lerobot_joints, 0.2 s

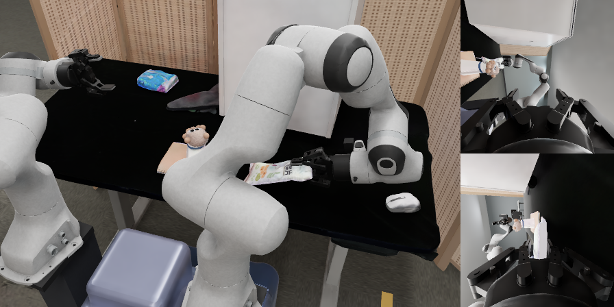R joints -13 40 -21 -117 58 83 -120, 430 -303 79, -6 95 -31, 2 -31 -95, 36. L joints -66 -59 107 -138 -32 96 -8, 372 272 300, 1 -97 24, 0 24 97, 85. Camera -483 -463 936, 69 28 -66, 38 -93 0
{"right_j1.pos": -12.9, "right_j2.pos": 39.7, "right_j3.pos": -21.2, "right_j4.pos": -116.6, "right_j5.pos": 58.3, "right_j6.pos": 83.0, "right_j7.pos": -120.5, "right_grip.pos": 43, "left_j1.pos": -66.3, "left_j2.pos": -58.6, "left_j3.pos": 107.2, "left_j4.pos": -137.6, "left_j5.pos": -32.0, "left_j6.pos": 95.6, "left_j7.pos": -8.4, "left_grip.pos": 100}

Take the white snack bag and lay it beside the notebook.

{"right_j1.pos": -12.7, "right_j2.pos": 39.6, "right_j3.pos": -21.3, "right_j4.pos": -116.8, "right_j5.pos": 58.3, "right_j6.pos": 83.3, "right_j7.pos": -120.4, "right_grip.pos": 43, "left_j1.pos": -66.3, "left_j2.pos": -58.6, "left_j3.pos": 107.2, "left_j4.pos": -137.6, "left_j5.pos": -32.0, "left_j6.pos": 95.6, "left_j7.pos": -8.4, "left_grip.pos": 100}
